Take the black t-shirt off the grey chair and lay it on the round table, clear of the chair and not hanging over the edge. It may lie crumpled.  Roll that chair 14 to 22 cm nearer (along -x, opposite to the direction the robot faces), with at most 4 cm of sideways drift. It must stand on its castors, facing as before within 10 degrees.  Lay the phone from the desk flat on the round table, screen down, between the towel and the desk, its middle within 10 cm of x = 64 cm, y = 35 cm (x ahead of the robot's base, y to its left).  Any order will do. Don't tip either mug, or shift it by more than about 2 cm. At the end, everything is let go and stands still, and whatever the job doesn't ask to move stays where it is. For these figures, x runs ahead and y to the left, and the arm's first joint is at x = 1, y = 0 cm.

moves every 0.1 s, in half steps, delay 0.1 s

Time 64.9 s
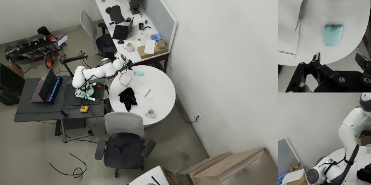C563 R482962579561579494510500599088e422842488

hold
hold
hold
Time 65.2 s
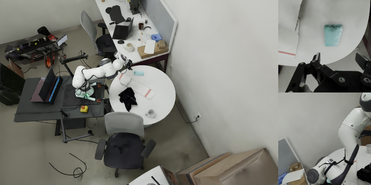C563 R482962579561579494510500600088e422842488

done
